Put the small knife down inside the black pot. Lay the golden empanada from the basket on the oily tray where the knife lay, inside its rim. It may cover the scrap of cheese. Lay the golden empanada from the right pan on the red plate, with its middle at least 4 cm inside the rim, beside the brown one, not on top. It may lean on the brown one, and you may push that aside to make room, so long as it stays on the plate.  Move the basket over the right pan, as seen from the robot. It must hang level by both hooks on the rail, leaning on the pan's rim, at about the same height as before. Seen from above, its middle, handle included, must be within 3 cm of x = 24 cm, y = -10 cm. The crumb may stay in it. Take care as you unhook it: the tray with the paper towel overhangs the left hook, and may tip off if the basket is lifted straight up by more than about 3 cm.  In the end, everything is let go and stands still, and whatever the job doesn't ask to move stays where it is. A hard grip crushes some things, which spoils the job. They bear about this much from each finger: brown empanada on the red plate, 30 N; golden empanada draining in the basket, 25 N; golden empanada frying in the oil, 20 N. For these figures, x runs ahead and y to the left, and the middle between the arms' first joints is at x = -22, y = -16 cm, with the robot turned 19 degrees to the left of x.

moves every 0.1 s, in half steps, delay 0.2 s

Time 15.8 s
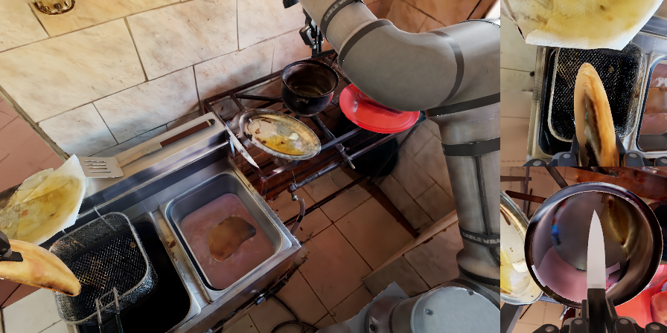C556 R554628445520596481570500572018 L398624279523596515569473567032

hold
hold
hold
hold
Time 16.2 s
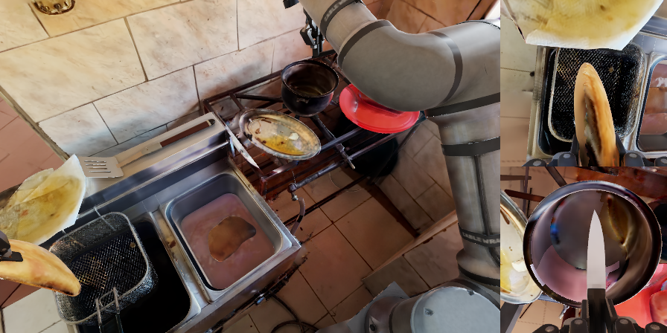C556 R555628445520596480570500572018 L398624279523596515569473567032

R498518499
R498536499502500501490
R498564499503500503490
R500586500505500504490
R500602500505500504490
R500610500505500504490
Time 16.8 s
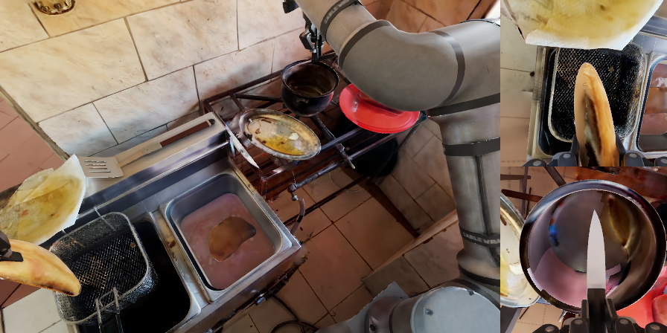C556 R555633445520596480570500572018 L398624279523596515569473567032

R500602500507500505490
R500594500507500505490
R500580500509500508490
R500572500510500511490
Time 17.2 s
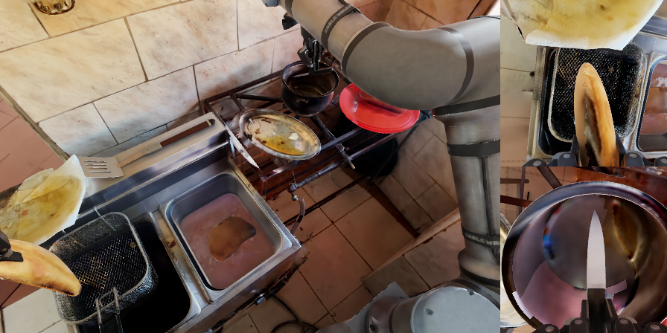C556 R555646445518597482570500572018 L398624279523596515569473567032

R500564500512500512490
R500562500513500514490
R500560500513500514490
R500558500515500515490
